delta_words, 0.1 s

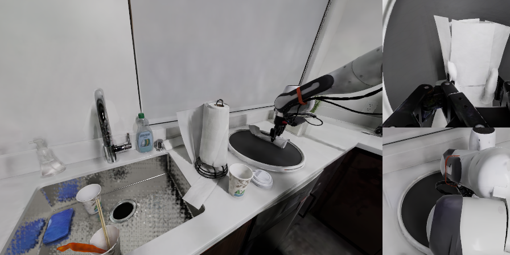R 569 424 788, 0 100 1, -84 0 -54, 46. Camera 473, 2 42 91, 100 -5 0

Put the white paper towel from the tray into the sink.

R right 1 down 3 near 1 tipnear 1 close 40
